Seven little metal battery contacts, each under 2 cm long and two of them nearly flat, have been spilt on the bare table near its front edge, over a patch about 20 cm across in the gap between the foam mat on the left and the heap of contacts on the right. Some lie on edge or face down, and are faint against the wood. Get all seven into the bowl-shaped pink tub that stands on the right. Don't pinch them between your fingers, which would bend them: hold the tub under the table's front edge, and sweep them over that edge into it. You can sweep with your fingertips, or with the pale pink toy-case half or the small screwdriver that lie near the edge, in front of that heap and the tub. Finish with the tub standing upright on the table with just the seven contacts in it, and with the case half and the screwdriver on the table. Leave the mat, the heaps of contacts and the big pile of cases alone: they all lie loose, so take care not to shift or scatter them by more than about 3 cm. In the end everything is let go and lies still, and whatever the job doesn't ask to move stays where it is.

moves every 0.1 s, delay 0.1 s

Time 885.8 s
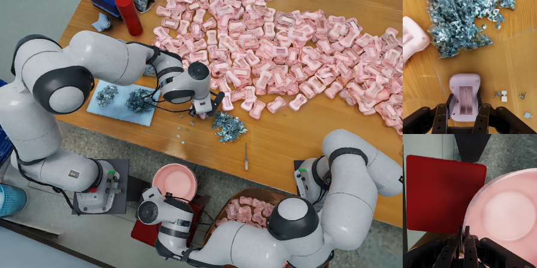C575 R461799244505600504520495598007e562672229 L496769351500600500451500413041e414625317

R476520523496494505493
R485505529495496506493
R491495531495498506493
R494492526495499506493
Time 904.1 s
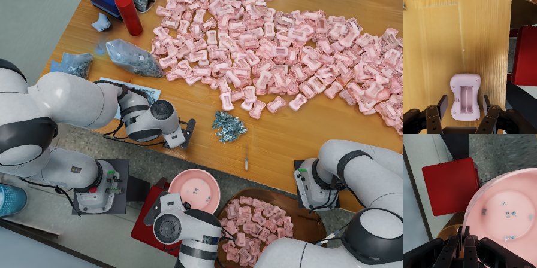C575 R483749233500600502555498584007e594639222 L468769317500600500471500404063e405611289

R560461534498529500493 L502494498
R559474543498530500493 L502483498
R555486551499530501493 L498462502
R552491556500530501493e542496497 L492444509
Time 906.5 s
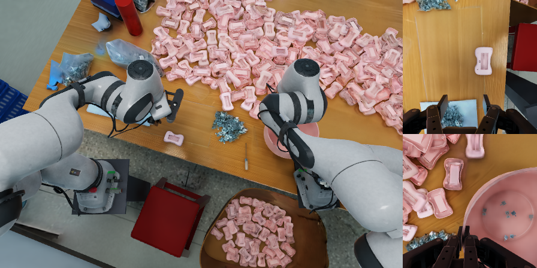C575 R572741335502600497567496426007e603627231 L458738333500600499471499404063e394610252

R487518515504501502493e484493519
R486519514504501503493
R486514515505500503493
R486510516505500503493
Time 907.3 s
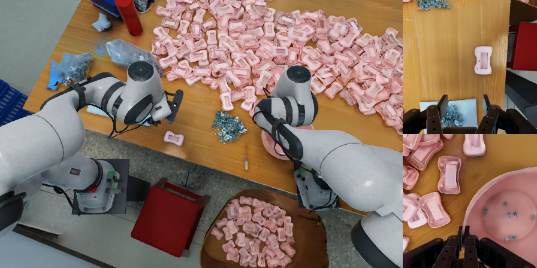C575 R573751335503600497566495425007e598622239 L458738332500600500471500404063e395611251

R487497514504499504537
R487496515504499504525
R489495513503499503513
R491495509
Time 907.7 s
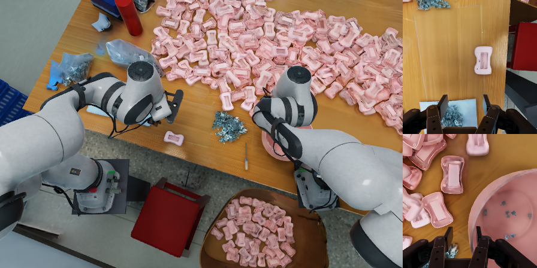C575 R571751337502600499566498425043e598622240 L458738332500600500471500404063e395611251

R493496506
R496498503
R498499501
hold
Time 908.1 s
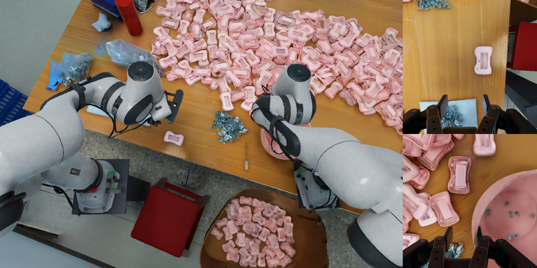C575 R569750339500600500566500425044e597622240 L458738332500600500471500404063e395611251

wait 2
R501491499
R501482499
R501463499
R502445498
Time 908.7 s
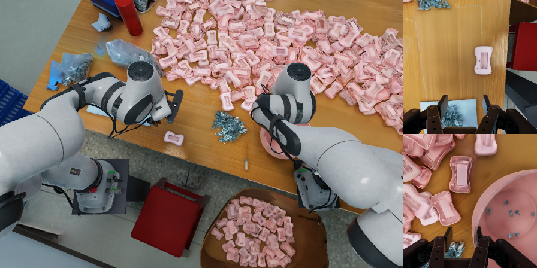C575 R568748339498600499566500425044e597623239 L458738332500600500471500404063e395611251

R505434498e511533448
R507430496503500497500e510536446
R509442495504500495500
R510456493504501495500
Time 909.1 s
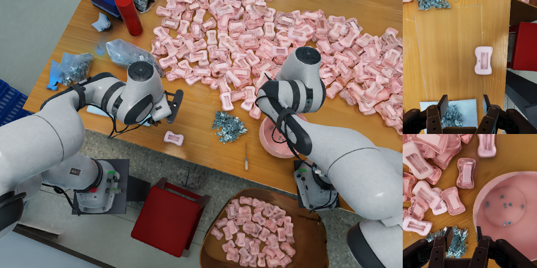C575 R567734341496600497567500426044e599626234 L458738332500600500471500404063e395611251

R511473492503502495500
R511484491502502495500
R511490491501502496500
R511491491501502496500
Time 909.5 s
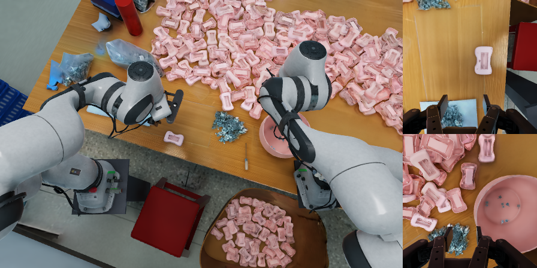C575 R567727341497600499568502426044e599630229 L458738332500600500471500404063e395611251

R510492491501502496500
R510492491501502496500
R508492493501502497500
R506494495
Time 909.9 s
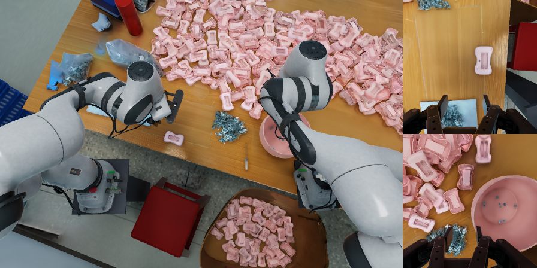C575 R568725339499600499567500425044e600631227 L458738332500600500471500404063e395611251

R505497498
R504501499
R503503500
R502503500
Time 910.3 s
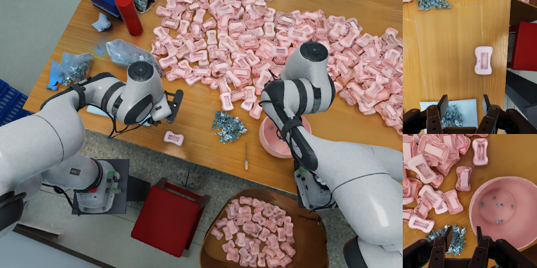C575 R569724339500600500566500425044e601633225 L458738332500600500471500404063e395611251

R500502500
R499501501
R498501501
R498501501
R498501501
R498501501
R498501501
R498501501
R498501501
R498501501
R498501501
R498501501
R498501501
R498501501
R498501501
R498501501
R498500501
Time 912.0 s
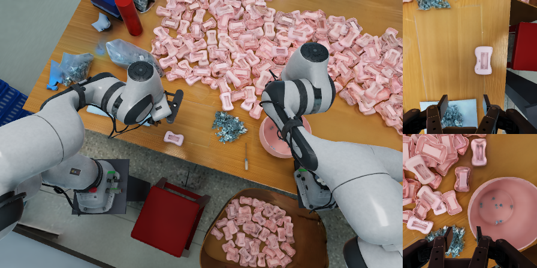C575 R570725338500600500566500425044e601633225 L458738332500600500471500404063e395611251

hold
hold
hold
hold
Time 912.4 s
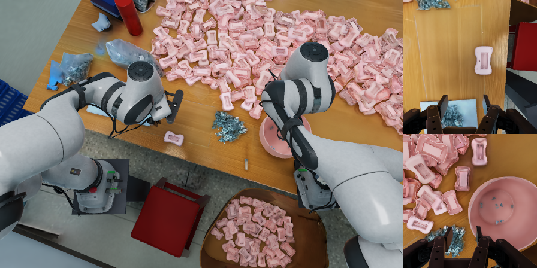C575 R570725339500600500566500425044e601632225 L458738332500600500471500404063e395611251

hold
hold
hold
hold
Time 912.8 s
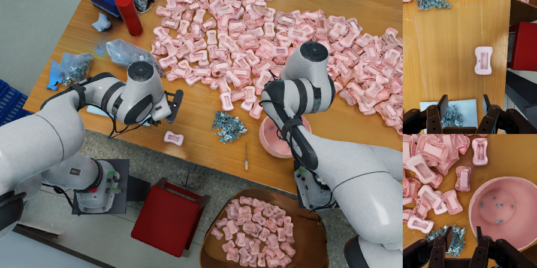C575 R569725339500600500566500425044e601632225 L458738332500600500471500404063e395611251

done
